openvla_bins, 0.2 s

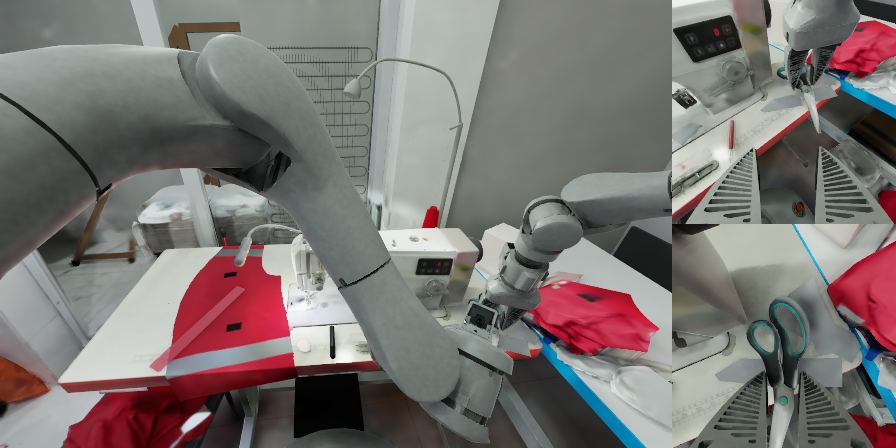R 403 252 698, 6 77 64, 95 16 -27, 41. L 255 279 557, 37 37 85, 81 31 -49, 75. Base. Camera 630, 1 -87 -50

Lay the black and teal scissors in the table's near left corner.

109 131 118 128 132 131 61 128 128 128 128 128 128 136 128 128 128
